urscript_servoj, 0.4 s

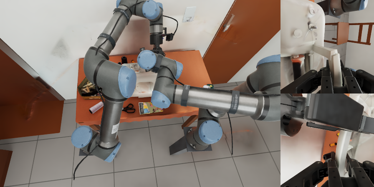R joints -17 -80 -112 -67 51 145, 418 -8 338, 64 -4 -77, -75 -23 -62, 20. L joints -115 -125 -47 -141 70 67, 387 -78 329, -74 -2 -68, -67 -7 73, 19. Camera -166 40 1037, 45 -2 -89, -4 -100 0
servoj([-0.3045, -1.3990, -1.9484, -1.1705, 0.8976, 2.5346]) # right
rq_move(197) # right
servoj([-2.0127, -2.1902, -0.8202, -2.4667, 1.2299, 1.1708]) # left
rq_move(200) # left

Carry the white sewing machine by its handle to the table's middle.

servoj([-0.3045, -1.4024, -1.9472, -1.1858, 0.8895, 2.5382]) # right
rq_move(154) # right
servoj([-2.0120, -2.1921, -0.8190, -2.4727, 1.2279, 1.1743]) # left
rq_move(157) # left
